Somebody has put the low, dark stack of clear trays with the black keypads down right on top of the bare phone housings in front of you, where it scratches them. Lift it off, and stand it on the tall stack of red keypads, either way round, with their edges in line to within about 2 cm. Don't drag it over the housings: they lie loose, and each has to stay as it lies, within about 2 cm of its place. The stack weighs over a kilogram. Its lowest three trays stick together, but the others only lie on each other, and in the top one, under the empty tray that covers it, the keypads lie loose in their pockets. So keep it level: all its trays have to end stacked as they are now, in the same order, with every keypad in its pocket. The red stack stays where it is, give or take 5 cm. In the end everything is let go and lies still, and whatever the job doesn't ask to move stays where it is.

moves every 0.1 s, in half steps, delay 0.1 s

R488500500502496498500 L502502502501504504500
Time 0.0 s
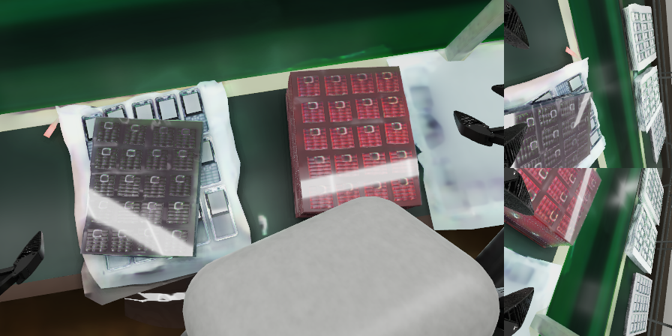C577 R606666326458558569584497553093e588660219 L389668264515559579598501481092e443649162

R476500498505492495500 L503504507503508507500
R468502497505490493500e511494465 L505508507505510509500
R468504497505490495500e521492457 L505508505505510509500e494480475
R471506491505490493500 L505510505503510507500e487474470
R481504495503494494500 L504510499499508506500
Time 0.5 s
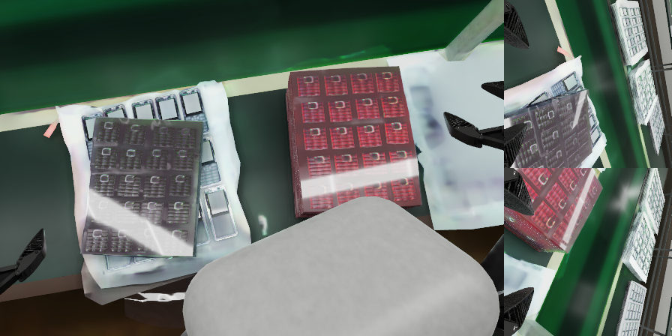C577 R600666326456557569580490559093e590659214 L390669266517557581596509473092e443647160

R478502497503494496500e521490471 L504506503501506506500
R474502498505492495500e528486464 L505506505503508507500
R471506491503490492500 L505508507503510509500e483476477
R469504493505490495500 L505510505503510509500e480470473
R468502495505490495500 L508510503503512509500
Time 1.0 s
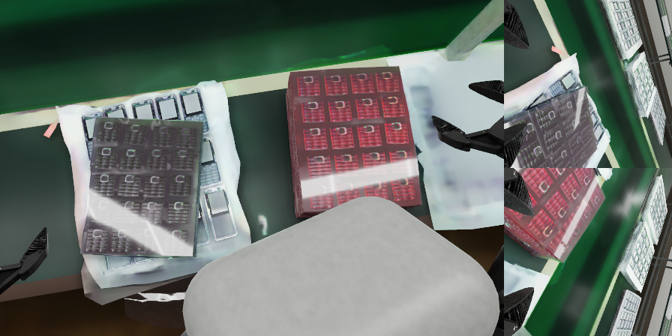C577 R594666325454556569575484564093e593657208 L391669268518556581593517467092e441643156

R478504497503494496500e526484474 L506508503501508504500
R478502497505494495500e535480469 L504506503501506504500e484482485
R475504492503490492500 L505506505503508509500e481476481
R467504493503488494500 L506510503503512509500
R468502495505490495500 L507510505503512507500
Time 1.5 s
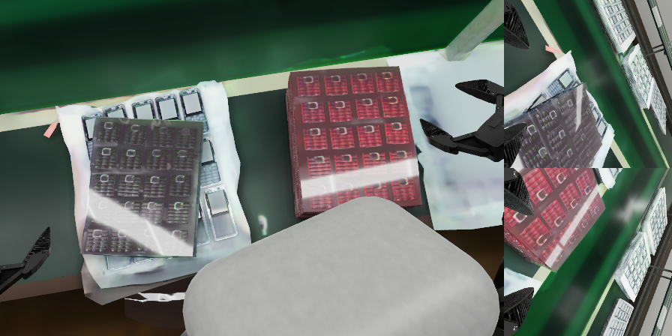C577 R587666324451556567569478569093e596655203 L392670269521554581588525461092e437639153

R470502495507490493500e522484475 L505508505503510509500
R481502495505494497500e530480478 L505506505503506507500e483482489
R481506491501494496500 L503504505503506505500e478478486
R473504494503492494500 L506510503501510506500
R466500495507490493500 L505508505503510509500
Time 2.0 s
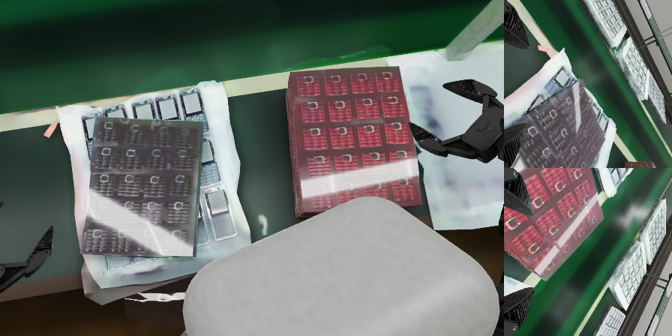C577 R582667324449555567564473571093e599652199 L392671271523553582584531456092e434637152

R468502495507490495500e521484485 L505508507505510509500
R471504493505490495500e526482486 L505506507505510507500e482490499
R481504493501492494500 L503504505503506505500e481486495
R479502495503494496500 L506508503501508504500
R474502496505492495500 L507508505503510507500
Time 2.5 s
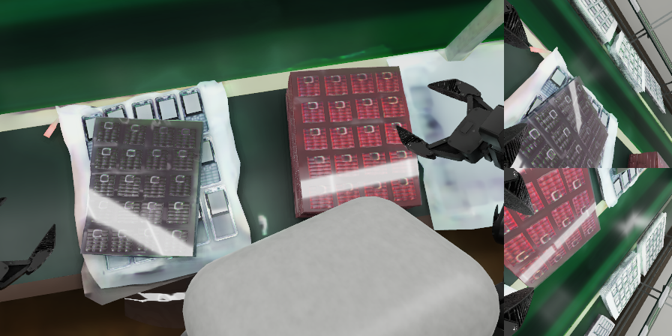C577 R575667323447554565557466575093e602650197 L393672272526551582579538451092e431635152

R469502493505490495500e516488490 L505508507503510509500
R469502493507490495500e520486491 L505506507505510509500
R469502491507490495500 L505504507505510509500
R479504493503494496500 L503504505501506504500
R479502495503494496500 L503504505503506505500
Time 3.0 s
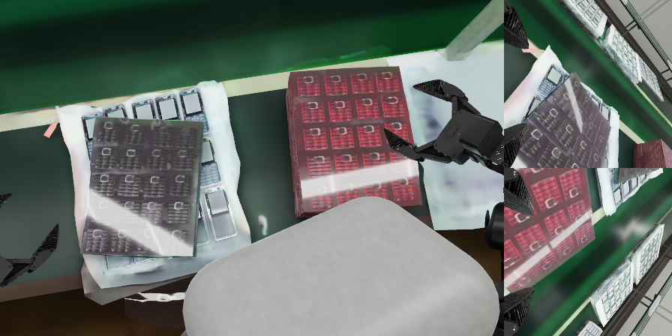C577 R568667322444553564550460577093e605648195 L394673273529551581571545446092e429636153

R472500496505492495500 L505504507505510507500
R469500493505490495500 L505506507505510509500e483496507
R469502493507490495500 L503506507503510509500e483496507
R471502493507490495500 L505508505503510507500
R479504493503494496500 L503506505503506505500
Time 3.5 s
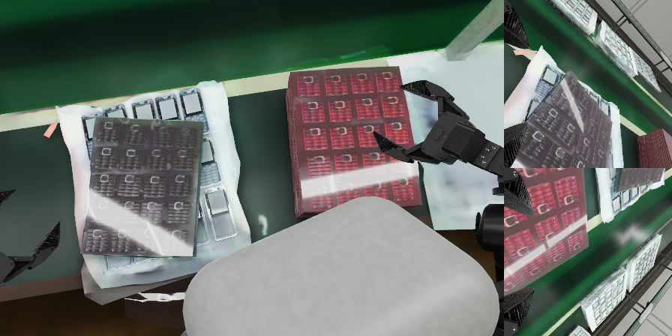C577 R561667320442552562542453578093e605647195 L395674275532549581563552443092e426636155

R481502495503494496500 L503506505503508505500
R473500494505492495500 L503504507503510507500
R469500493507490495500 L503506507505510509500
R469502491507490495500 L505506507505510509500
R471504491505490495500 L505506507505510507500
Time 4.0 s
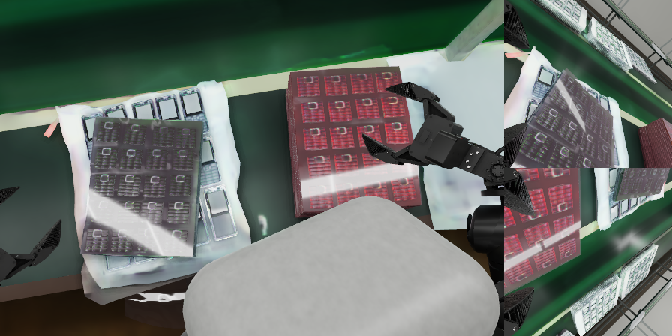C577 R556667319440552561535449578093e606647195 L396675276535548580556558441092e424637157

R479502493503494496500 L503502507503506505500
R479500495505494497500 L503504505503506507500
R475500494507492495500 L505504505503510507500
R469502491505490495500 L503504507505510507500
R469502491505490495500 L503506507505510509500
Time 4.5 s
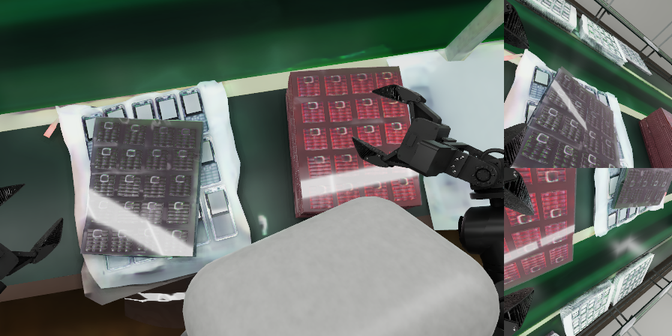C577 R550668318438552559528444578093e607646195 L397675277538548579548563439092e421637159

R469498491507490495500 L505506507505510509500
R479498495504494499500 L503504507503508505500
R479498495504494499500 L501504504503508505500
R475500494507492495500 L503504505503508507500
R469500493507490495500 L503504507503510507500
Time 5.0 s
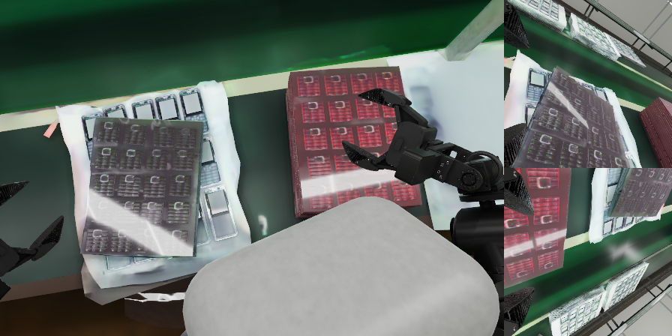C577 R544668316436552557520440577093e609646196 L398676278541547578539568438092e418638163

R467498493507490495500 L505504507505510507500
R469498493507492495500 L503506507505510507500
R477498494505494497500 L503504505503508505500
R477498494505494497500 L501504506503508505500
R473496494507492497500 L503504507505510507500
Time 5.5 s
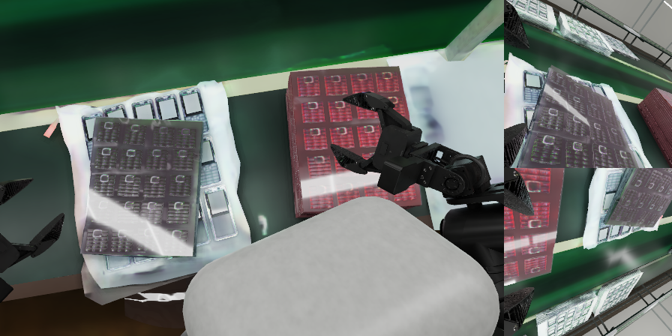C577 R537669314435552555512435575093e610646198 L399677280545546576530573438092e415638167

R467496491509490497500 L503506507505510507500
R471498491509490495500 L503504507505510507500
R471502491507490495500 L503506505505510507500
R479500495505494497500 L503504505503506507500
R479500495505494497500 L503504505501506504500
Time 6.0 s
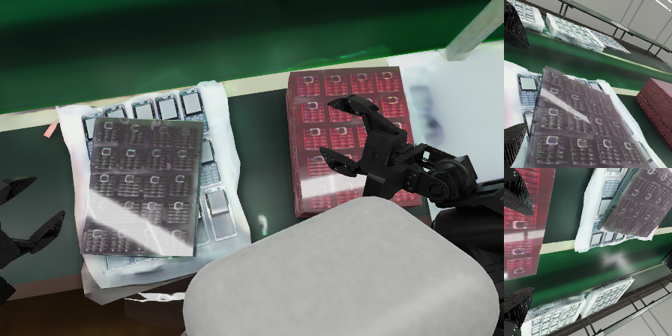C577 R530669312433551554504431572093e610646200 L399678281548546574521577439092e412639171

R475500494505492495500 L503502505505510505500
R469498491507490495500 L503504507505512507500
R469498491507490497500 L501506506505510507500
R469498491507492497500 L503504507505510507500
R479500495505494497500 L501504504503508505500
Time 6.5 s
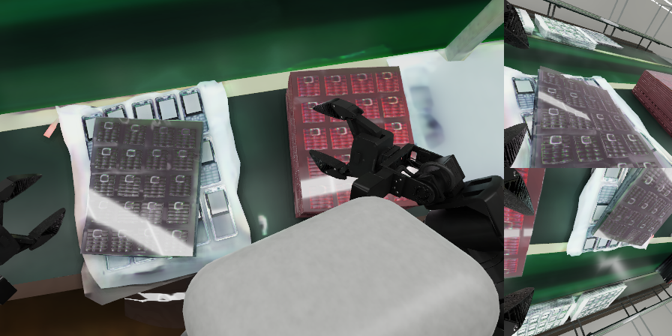C577 R524669310431551551497427569093e611646202 L400679282552546572511580441092e409639175

R477500492505494497500 L501502504503508505500
R475500492507492495500 L503504505503510507500
R469500489509490497500 L503504507505510507500
R469500491509490497500 L503504507505510507500
R471504491507492495500 L501504506505510507500
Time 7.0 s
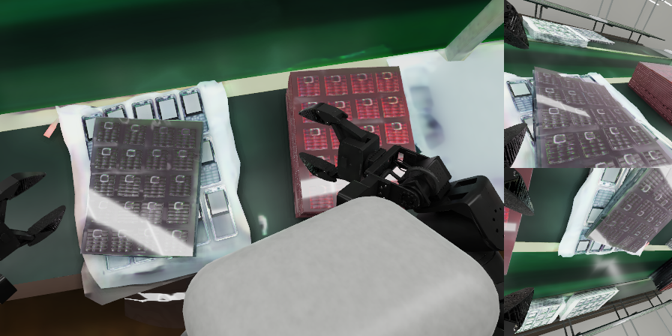C577 R517670308430551549489423563093e611647204 L401680283556546569501583444092e406639180

R479500495505494497500 L501502504503508505500
R479500493505494497500 L501502504503508505500
R475502492507492495500 L503504505503510505500
R469504489507490495500 L501502506505510507500
R471504491507492495500 L501504504505512507500
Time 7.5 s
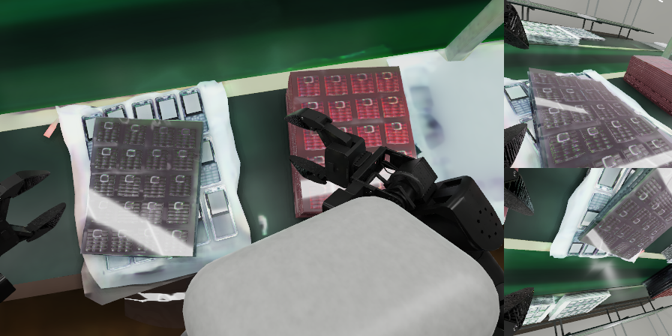C577 R511670306429551548482421558093e610649207 L401680284559546566492585447092e403638186

R471504489507492495500 L501502506505512505500e478486525
R479502491502494498500 L499502506503506505500e482484513
R479504493502494498500 L500504502501508506500
R475506492507492497500 L504506501503510505500
R471506489507490495500 L501502506505512505500
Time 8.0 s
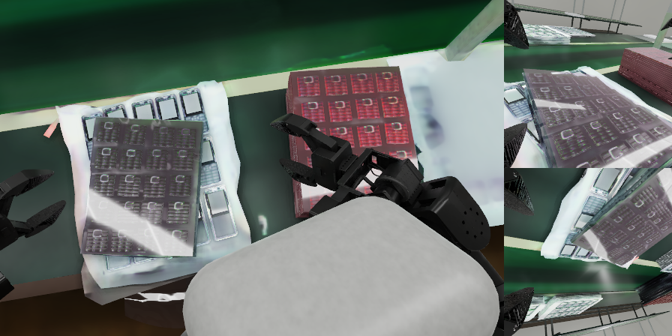C577 R505671304427551546476419553093e609650210 L402681285562547563484586452092e399636191

R471506491507492495500 L501502506505510505500
R471506491507492495500 L499500504505510507500
R477504492504494499500 L502502500503508507500
R479504493505494497500 L502504498503510507500
R477506492507492495500 L504504499503512505500e477468506
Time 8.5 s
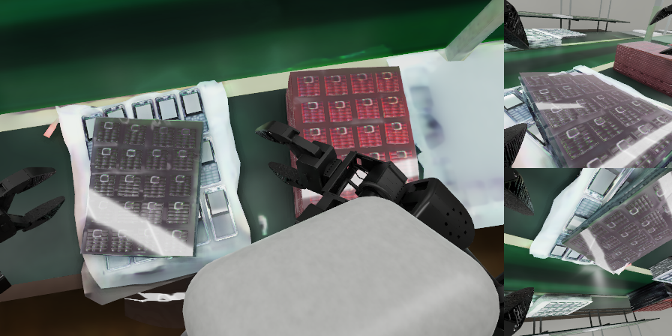C577 R500673302427552544470417548093e607651212 L402682286565546560477587457092e396633195

R471508489507490497500 L502502500503514507500
R473508492507492497500 L504506501503512509500
R471508489507492495500 L506502503505512507500
R479504493507494497500 L504500503503510505500e485478506
R479506493506494499500 L504500503503510505500
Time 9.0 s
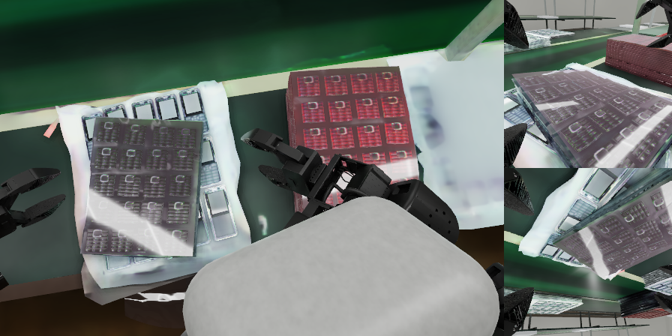C577 R494675300426552542464416541093e605653215 L403682287568547556469588463092e392628197

R477510492507492497500 L502508498503512507500
R472510487507492495500 L506504501505512505500
R473508490507492495500 L505500505505512505500e479462505
R472508487507490497500 L504504503503512507500e475454504
R481508495505494497500 L504514490499510508500
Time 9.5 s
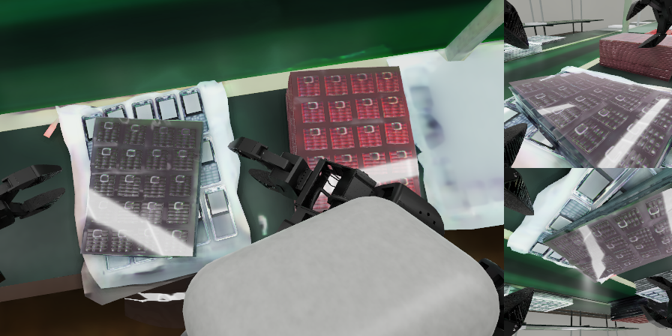C577 R487677297425552540458415532093e602655217 L403682288571548551462588471092e388622200

R479508493505494497500 L505512493501510504500
R475508490507492497500 L502506498503512505500e486470512
R473510490507492497500 L502504502503512507500e483464516
R473510490507492495500 L503508496503514507500
R473510490507492495500 L505510497503514507500
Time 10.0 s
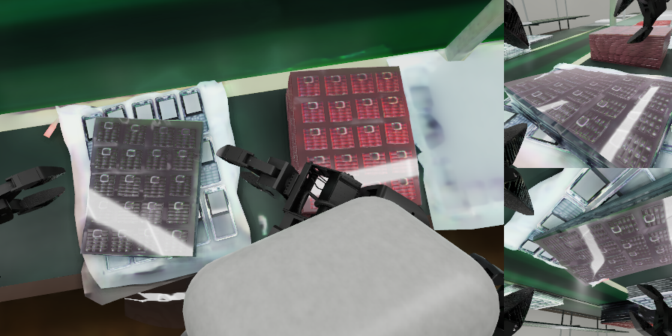C577 R482680295424553538453415525093e600656219 L404684288574549546456587478092e385615202

R479506493505494497500 L504504503501508504500
R479508493506494499500 L501502504503508505500
R477510492507492497500 L502504500503512505500e494484515
R476512488507492495500 L504504503503512505500e493482517
R477508492507492497500 L500506500503512507500
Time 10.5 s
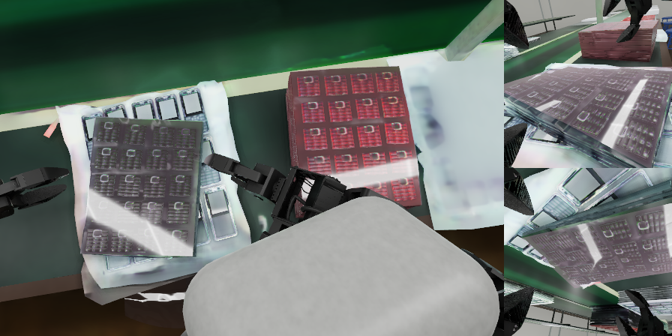C577 R476682293424554537449416517093e597657222 L405685288576551541451586485092e385614205

R477508490505492497500 L500506500503510505500
R483506495505494497500 L502502502504508503500
R485504494504496499500 L502502502502506502500
R486506496504496499500 L504504501502508502500
R487506494504496499500 L504504501502508502500
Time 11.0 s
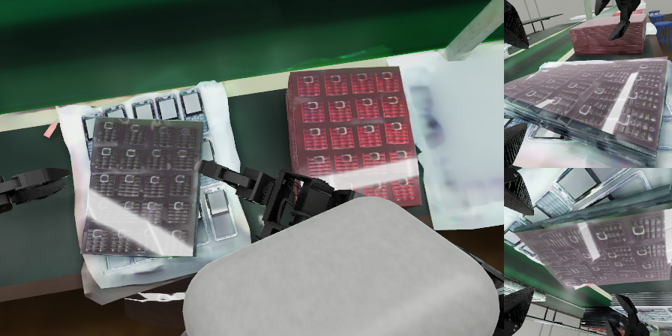C577 R472684291423554535446416511093e595658224 L404686288577552536447584491092e384613208

R486504496504496499500 L504504503502506502500
R487504494502496498500 L504502503504506503500
R488502496502496498500 L504502503502506502500
R490504496
R490504498502496498500 L504502503502504500500
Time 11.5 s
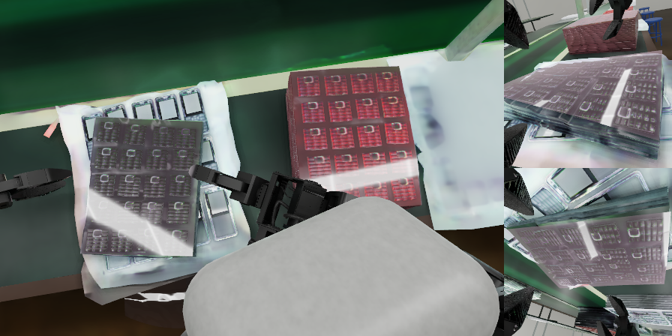C577 R469685290423554534445417508093e593658225 L405686289578553533445583495092e385613210

R490504496
R492502499504498499500 L502504500502504500500
R492502497
R492502497502498498500 L502502502500502502500
R492502497 L500502502502504502500
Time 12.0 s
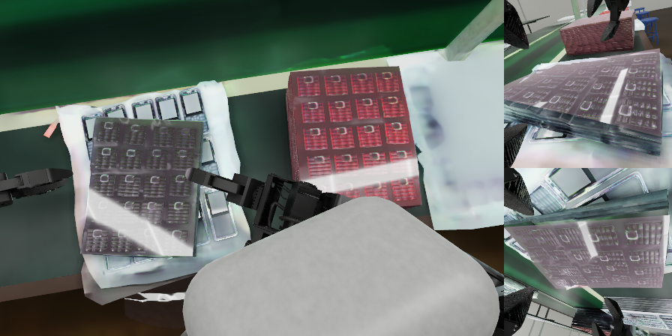C577 R468686289423555534444418505093e592659226 L405686289578554532444583498092e385614210

R492502497502496498500
R492502497 L502504500502504500500
R492502499
R492504497502498500500 L500502502502504502500
R492504499502496498500
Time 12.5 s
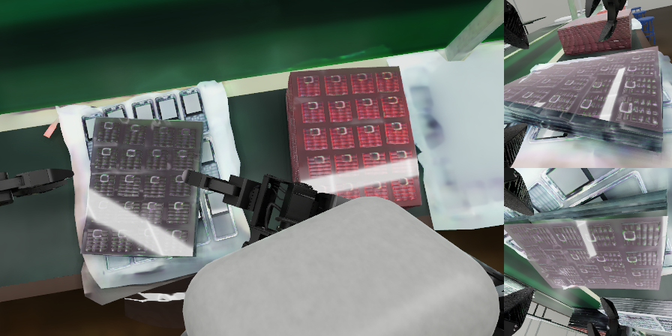C577 R466687288423555533443418502093e591659226 L405687289579554531443582500092e385614211

R496502499
hold
hold
hold
hold
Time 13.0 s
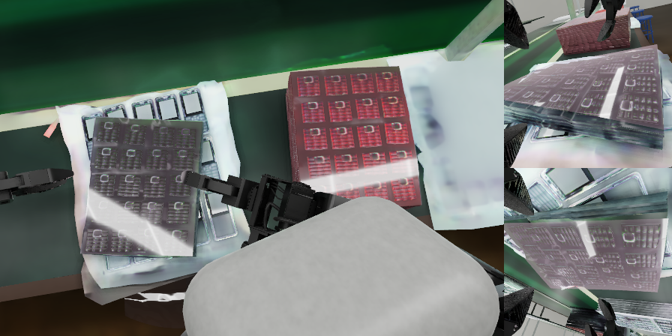C577 R466687288423555532442418501093e591659227 L405687289579554530443582501092e385614211

hold
R496510499 L504512499
R496522499 L508524499
R496530499 L509532495
R496530497 L507532495
R497530495 L507532497
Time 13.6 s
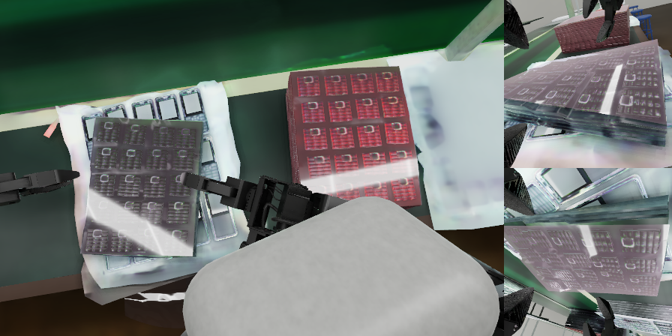C577 R465691288423555532442418501093e590659227 L406691290579554530443582502092e386616212

R499532496 L509530497
R494532499 L510530498
R488530498 L511530496
R486528500 L513530496
R490520500 L509522495
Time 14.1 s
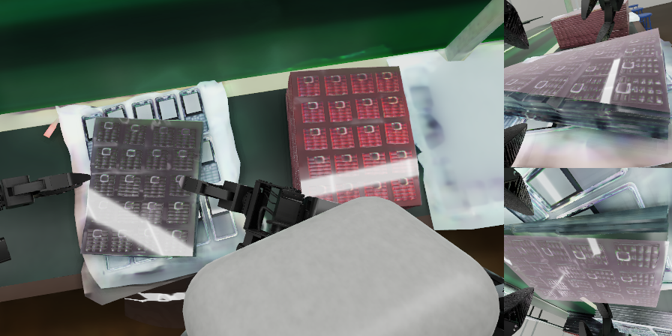C577 R462699287423555532442418501093e588660226 L410698290579554530443582502092e388620212

R488518502 L513520496
R481518503 L517522497
R486514502 L516514499
R488512502 L512508500
R488510502e498500514 L512508502
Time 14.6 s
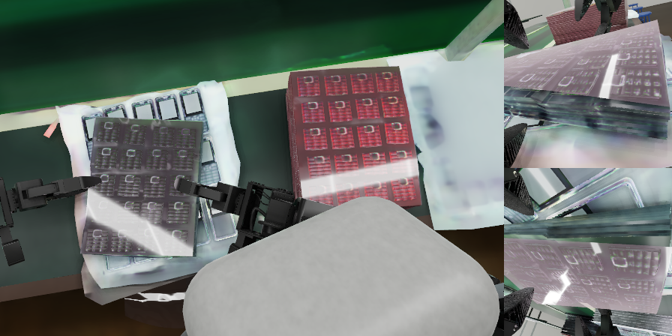C577 R459702287423555532442418501093e585661227 L413702289579554530443582501092e389622212

R488508502e500500516 L514508500
R490508500 L512506500
R490508500 L512504500
R488508500 L516504499
R488508498 L517504497
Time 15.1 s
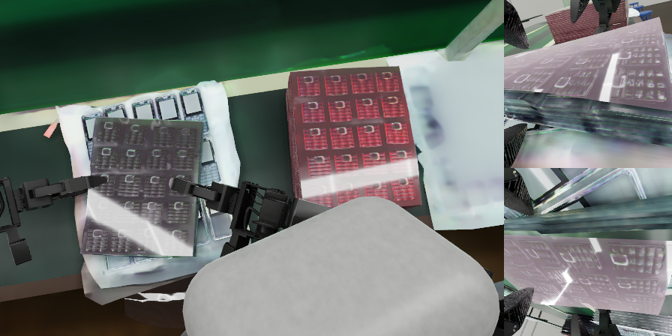C577 R456703288423555532442418501093e584661229 L415703289578554530443582501093e389623211

R486506498 L517502495
R486498496e498498516 L517496495
R487492494e501498518 L517488495
R491486493502498502493 L515482494499502496495
R495480491501500504493 L511478494499504496495
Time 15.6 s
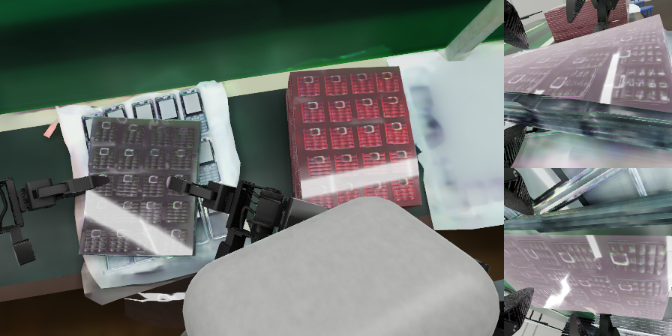C577 R455704289424556533441419502093e583661231 L416704289577557530440580501093e389623210

R500478490499500504488 L509476497501502494490
R499476492499498504489 L504476501501500494491
R499472494501498506486e513496510 L502478502501500496488
R497470495501498506489e515496510 L504476503501500494491
R497470495501498504486 L501476504503500494488
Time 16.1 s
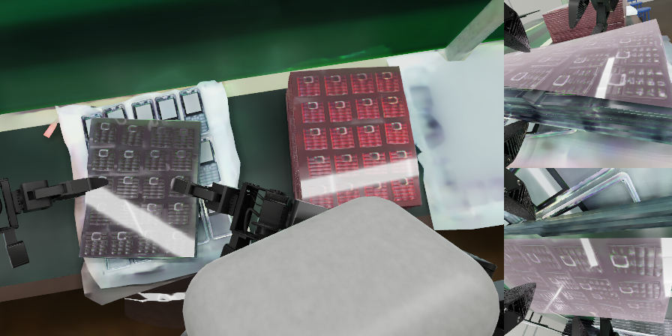C577 R458703287425557533440420502081e586660232 L415701288577557529441581500084e388621209

R494468497503498507489 L501476504503500494491
R494470497503500507486 L501476504501500496488
R495470495501500506489 L504478503501500496491
R495470495501498506486 L503476505503500494488
R495470495501498506489 L505476505503502494491
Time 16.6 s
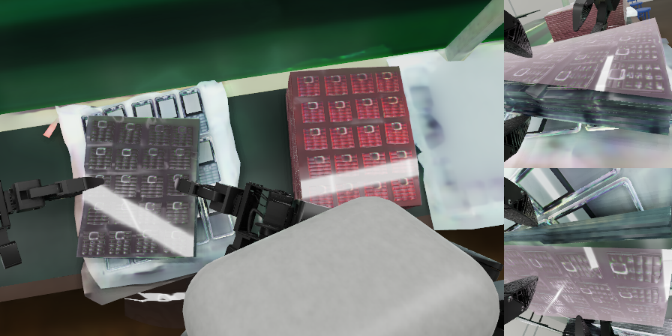C577 R460700287425557533440420502064e588660232 L413698288577557529441581500072e387619209

R493474495501498506492 L508482503503502494493
R488478496501498506495 L510486504501500496495
R486480496501498506500 L510490502501500496495
R486480496501500506500 L510490502
R486480496501500506500 L510488504501500494506
